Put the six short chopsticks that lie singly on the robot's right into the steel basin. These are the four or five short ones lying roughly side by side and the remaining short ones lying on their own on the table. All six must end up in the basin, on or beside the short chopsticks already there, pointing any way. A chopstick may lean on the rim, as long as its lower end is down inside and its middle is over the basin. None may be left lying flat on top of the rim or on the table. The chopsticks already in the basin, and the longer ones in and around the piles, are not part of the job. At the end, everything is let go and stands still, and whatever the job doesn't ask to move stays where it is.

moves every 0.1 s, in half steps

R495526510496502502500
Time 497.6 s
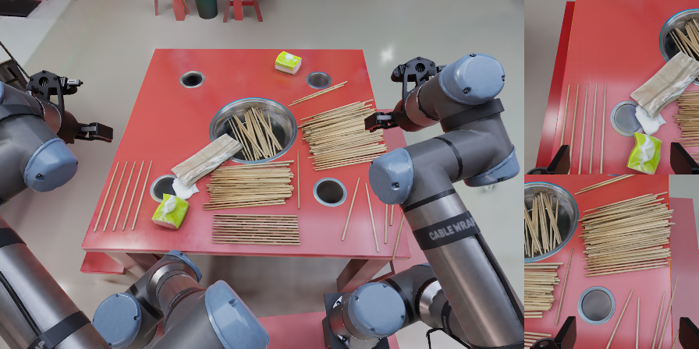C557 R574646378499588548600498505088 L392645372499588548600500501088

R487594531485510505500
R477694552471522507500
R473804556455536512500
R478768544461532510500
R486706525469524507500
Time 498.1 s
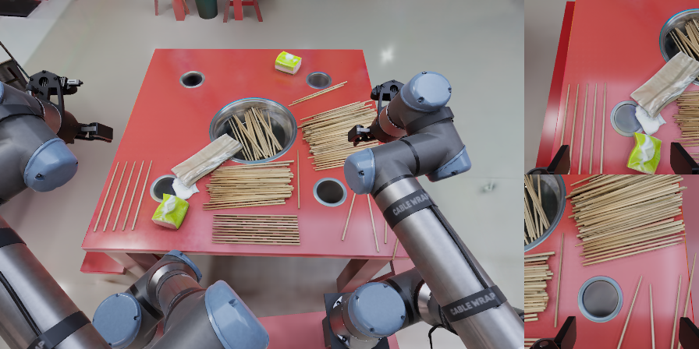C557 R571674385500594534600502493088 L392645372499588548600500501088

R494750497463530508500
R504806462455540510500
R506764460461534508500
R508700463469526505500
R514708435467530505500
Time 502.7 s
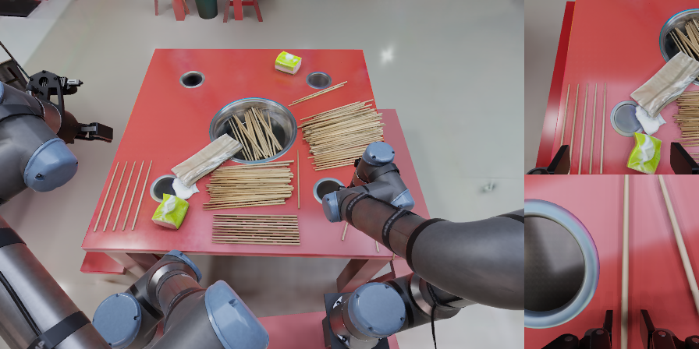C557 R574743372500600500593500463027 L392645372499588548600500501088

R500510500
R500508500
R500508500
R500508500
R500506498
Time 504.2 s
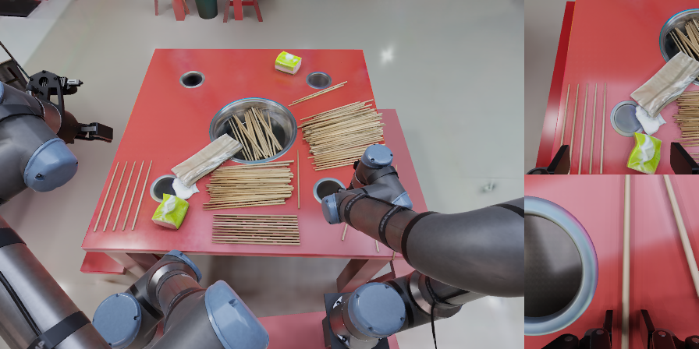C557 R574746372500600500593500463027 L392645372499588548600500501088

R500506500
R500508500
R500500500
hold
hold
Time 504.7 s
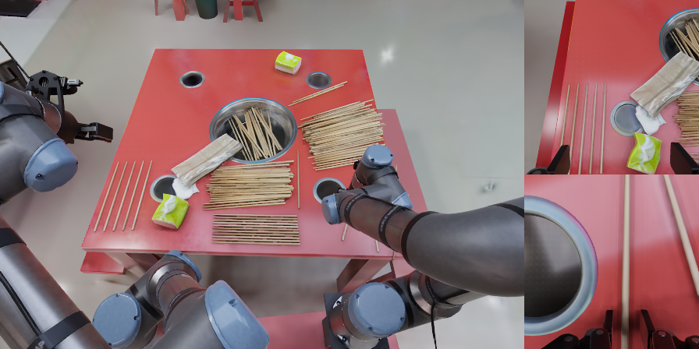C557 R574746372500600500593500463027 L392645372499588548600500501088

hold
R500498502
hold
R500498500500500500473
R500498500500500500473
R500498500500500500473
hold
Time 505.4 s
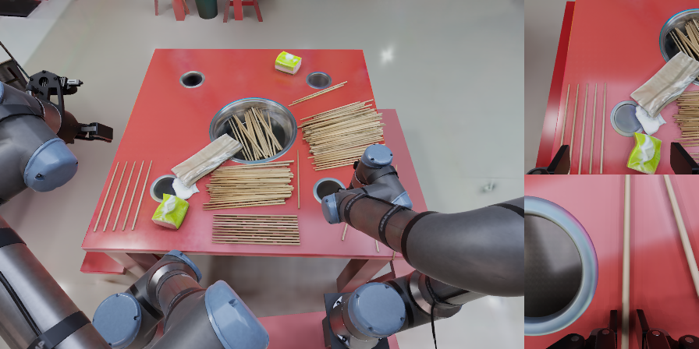C557 R574746372500600500593500463013 L392645372499588548600500501088

R500498500500500500481
R500500500500500500493
R500500500500500500493
R500500500500500500493
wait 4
R500490500
R500480500
R500456500
R500436500
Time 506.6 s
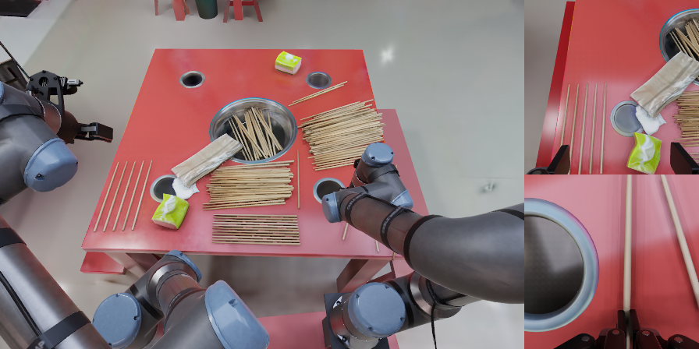C557 R574744372500600500593500463007 L392645372499588548600500501088

R495416506
R489402511
R489420511
R491444509
R495468506
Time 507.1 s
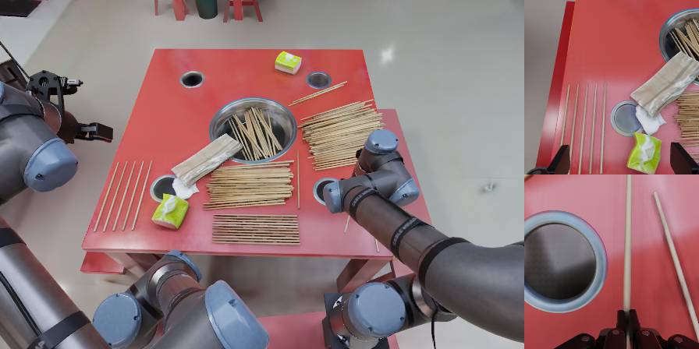C557 R573732374500600500593500463007 L392645372499588548600500501088

R498484502
R498492502
R498496500
hold
hold
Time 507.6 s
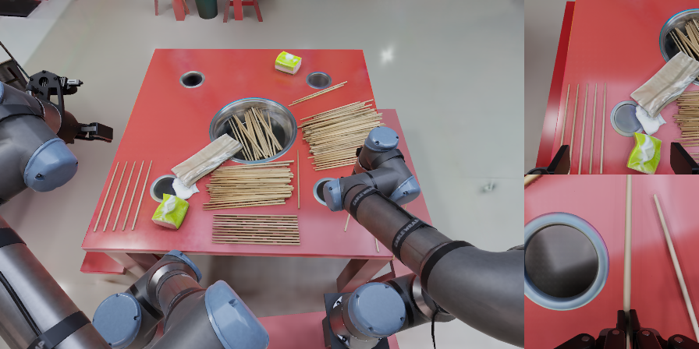C557 R572730374500600500593500463007 L392645372499588548600500501088

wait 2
R497500506
R490494525500496500493
R477486554500490500493
R459476590500484500493
R440468625500476500493
R418464659500472500493
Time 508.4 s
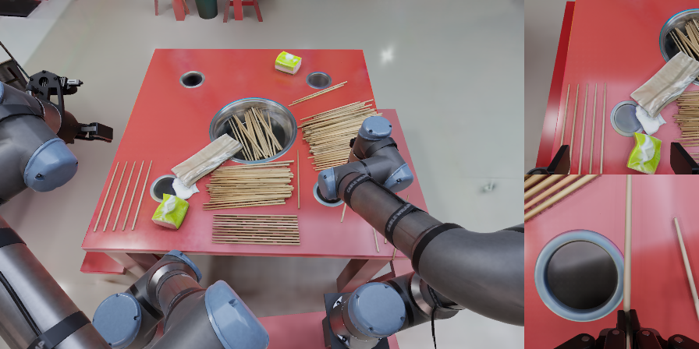C557 R568727383500600500595500468007 L392645372499588548600500501088

R399464689500466500493
R379470711500462500493
R361480730500458500493
R388488678500466500493
R376498683498464500493
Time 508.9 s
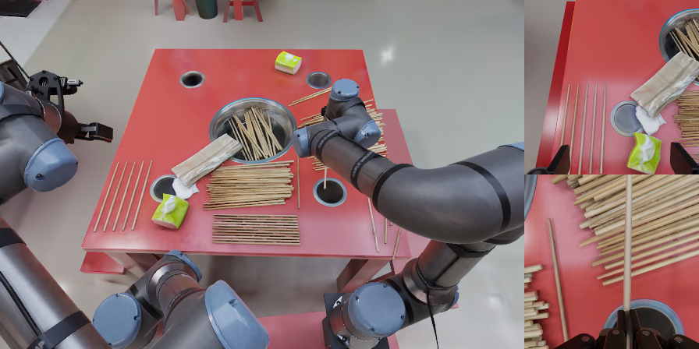C557 R551723414500600501599500486007 L392645372499588548600500501088

R365510688498462500493
R344522702498458500493
R374524661500466500493
R364534660500464500493
R358546655500464500493
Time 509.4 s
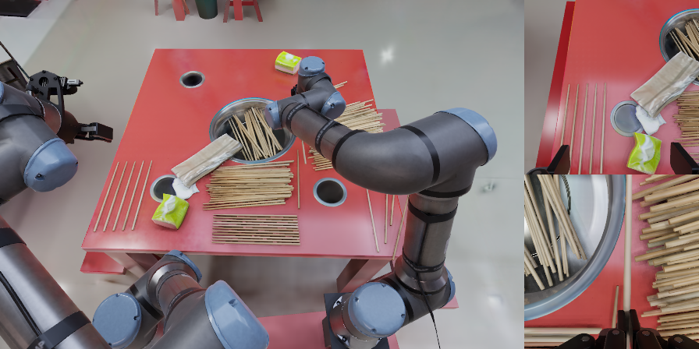C557 R531725440500600500600500505007 L392645372499588548600500501088

R346558658500460500493
R339568653498460500493
R344574640498460500493
R356576621498464500493
R374572598500468500493
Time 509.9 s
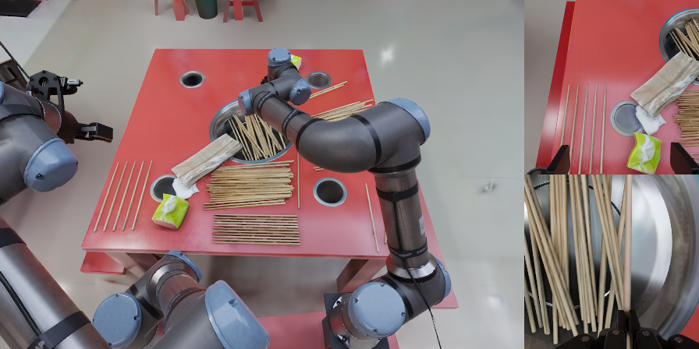C557 R508734462500600500597500525007 L392645372499588548600500501088

R398564575500474500493
R425550553500480500493
R453534532500488500493
R474522518500492500493
R487512509
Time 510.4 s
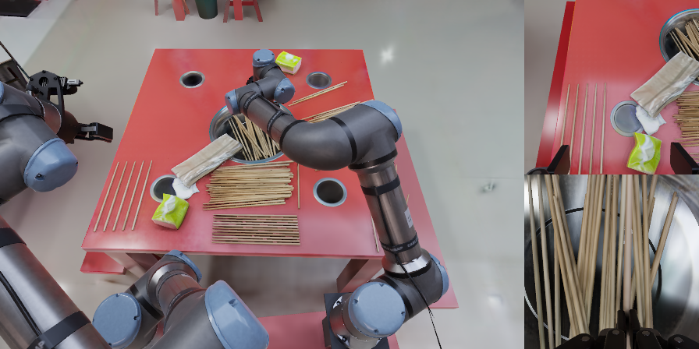C557 R497740470500600500594500534007 L392645372499588548600500501088

R494508503
R498506502
R500506500
R500504500
hold
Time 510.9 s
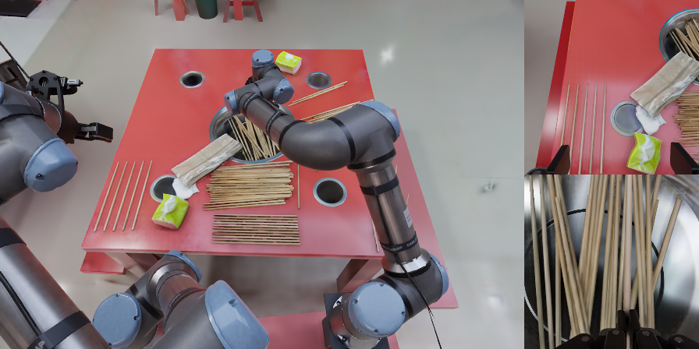C557 R496741471500600500594500535007 L392645372499588548600500501088

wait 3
R500512500
R500524500
R500536500
R500544500
R502548500
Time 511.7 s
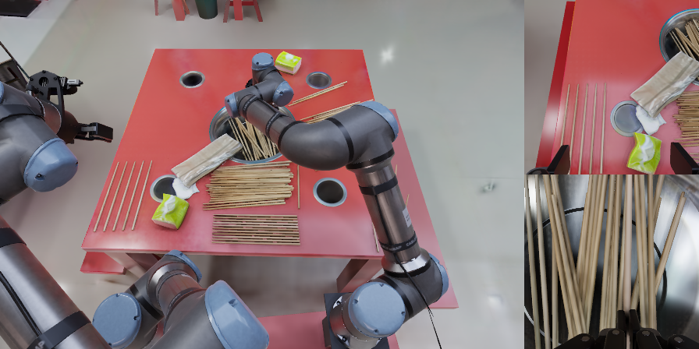C557 R496745471500600500594500535007 L392645372499588548600500501088

R502546500
R502542500
R502538500
R500532498
R500526498
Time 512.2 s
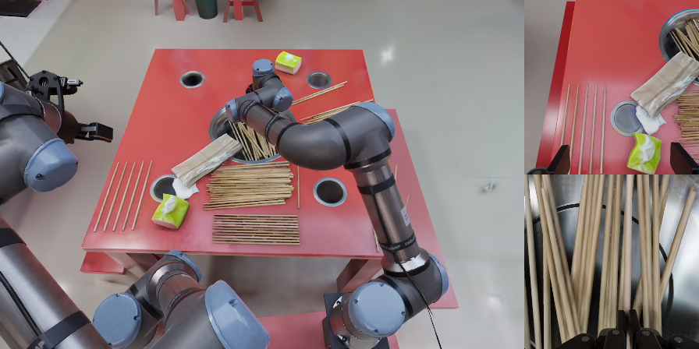C557 R496750471500600500594500535007 L392645372499588548600500501088

R500520498
R500516500
R500512500500502500515
R500508500500502500515
R500504500500502500515
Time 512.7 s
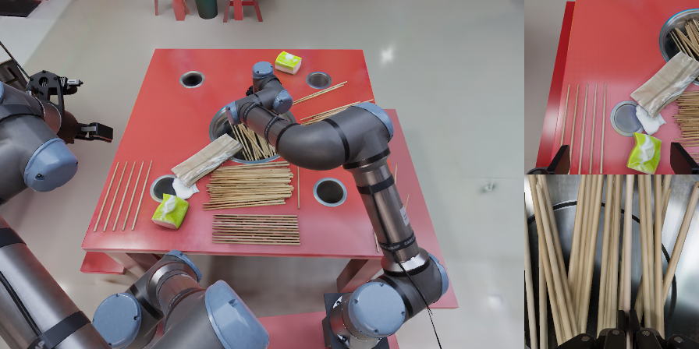C557 R496753471500600500594500535008 L392645372499588548600500501088

R500502500500500500515
R500502500500500500513
hold
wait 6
R502484500
R502468500
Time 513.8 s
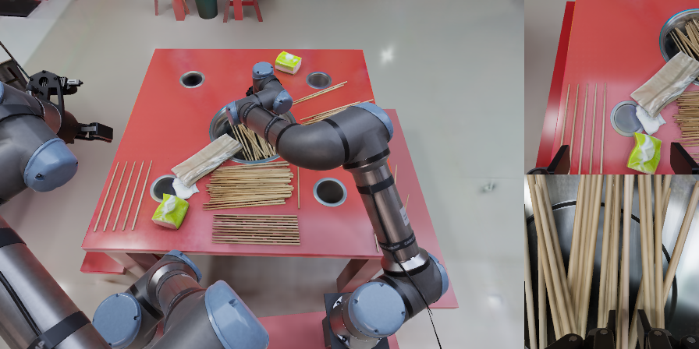C557 R496753470500600500594500535022 L392645372499588548600500501088

R502438496
R502408496
R509388487
R514378477
R514402479
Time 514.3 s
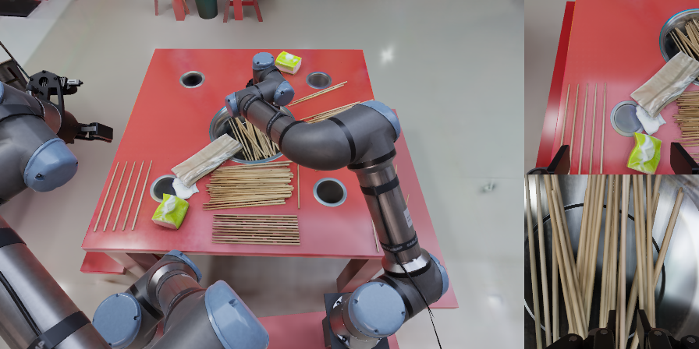C557 R497741469500600500594500535022 L392645372499588548600500501088

R512430483
R507458491
R505476494
R502488498
hold
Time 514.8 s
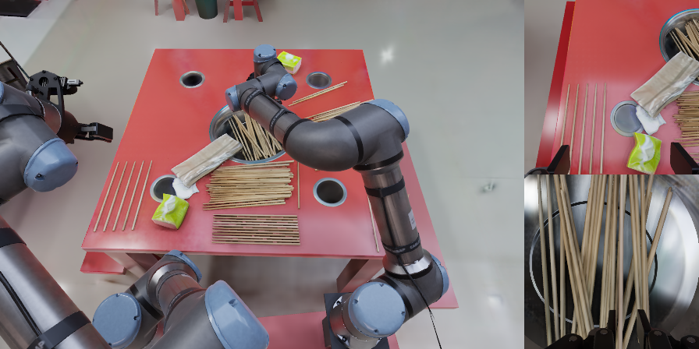C557 R498733467500600500594500535022 L392645372499588548600500501088

hold
R500506502
R500508502
R500508502
R500508502
R500508502
R500504500
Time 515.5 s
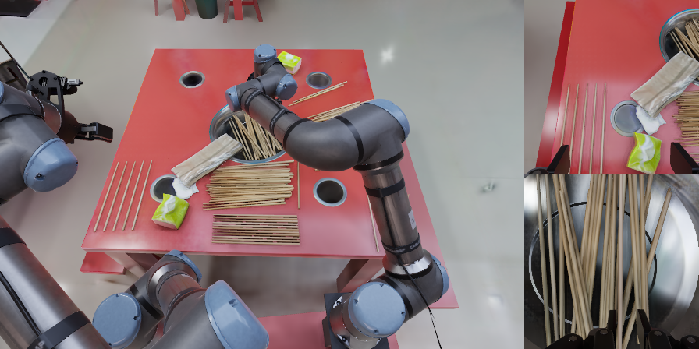C557 R498734467500600500594500535022 L392645372499588548600500501088

hold
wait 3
R503496494
R514496479500506500500
R528492457500512500500
R547490428500522500500
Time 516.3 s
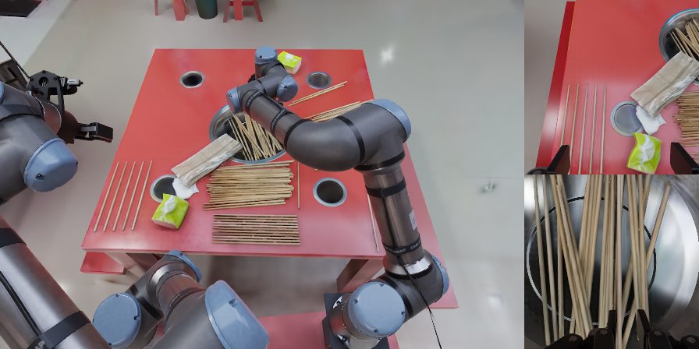C557 R500734465500600500594500533022 L392645372499588548600500501088

R568490398500528500500
R587492368500534500500
R602496343500540500500
R611500324500542500500
R617506312500542500500
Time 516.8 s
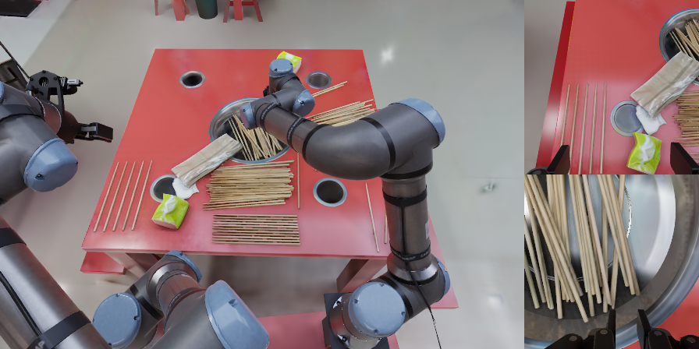C557 R513734445500600500599500516022 L392645372499588548600500501088

R615510312500540500500
R607514323500538500500
R591516346500532500500
R570514382502524500500
R546510422502516500500
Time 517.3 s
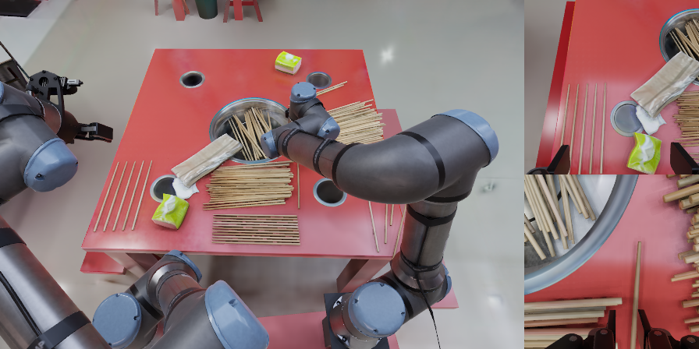C557 R527736421500600500600500498022 L392645372499588548600500501088

R527504454502508500500
R514502475
R507500489
R505498494
hold
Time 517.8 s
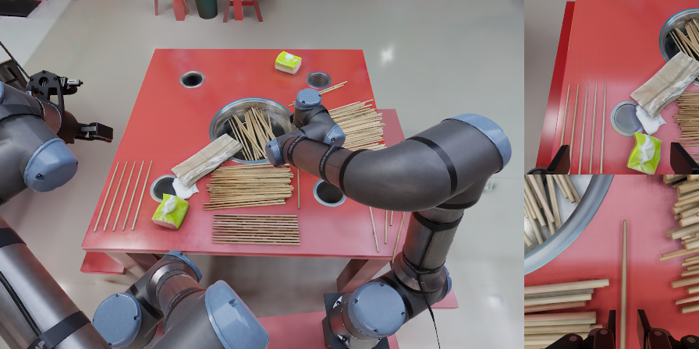C557 R530736417500600500600500495022 L392645372499588548600500501088

hold
hold
hold
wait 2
R498514500500500500510
R498526500500500500510
